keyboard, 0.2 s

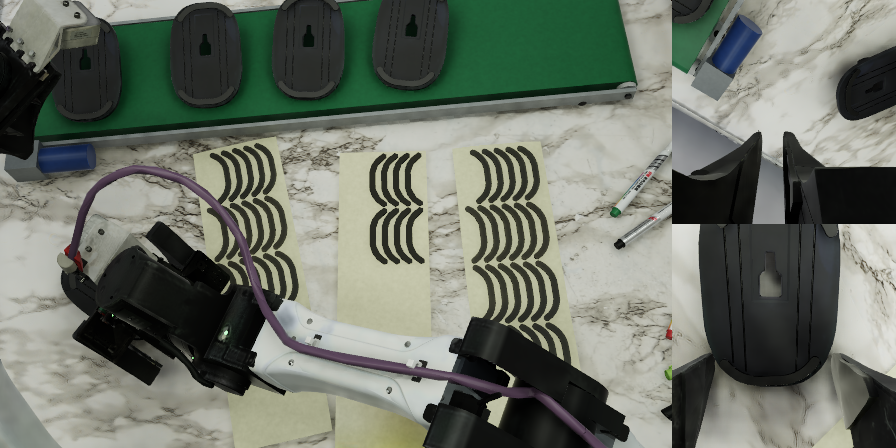R -279 833 252, -66 62 42, 54 0 84, 87. L -387 693 396, 19 97 15, 67 -1 -74, 17. Camera 852, -9 92 38, 100 9 0

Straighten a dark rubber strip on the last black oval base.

R> d5 r18 s3 L> d8 f8 s9 q1 j3
